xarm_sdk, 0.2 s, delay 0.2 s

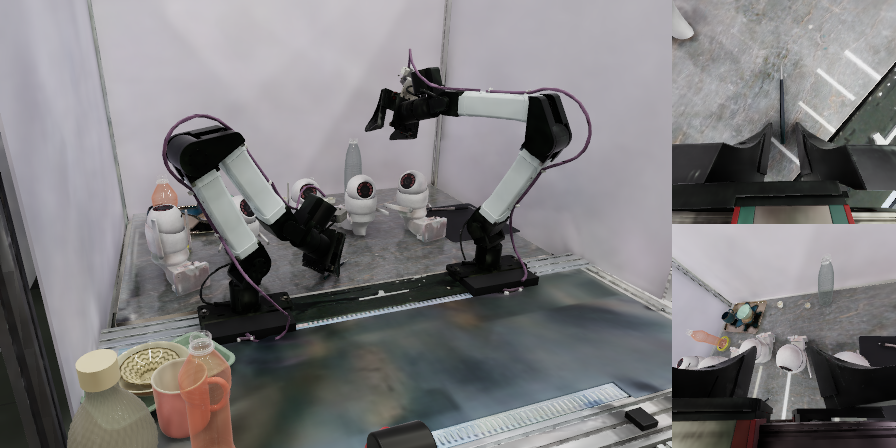R 334 -152 317, 91 30 -28, 19 -91 -36, 86. L 120 73 19, 54 -60 -59, -74 -67 0, 36. Camera -951 423 584, 88 -30 -37, -32 -95 0
right.set_servo_cartesian([333.9, -151.9, 316.9, -127.5, -62.7, -37.7])
right.set_gripper_position(850)
left.set_servo_cartesian([119.6, 72.7, 18.9, -179.6, -53.9, -48.1])
left.set_gripper_position(357)

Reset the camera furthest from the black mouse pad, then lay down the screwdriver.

left.set_servo_cartesian([121.8, 75.3, 17.9, -179.2, -54.0, -47.9])
left.set_gripper_position(354)
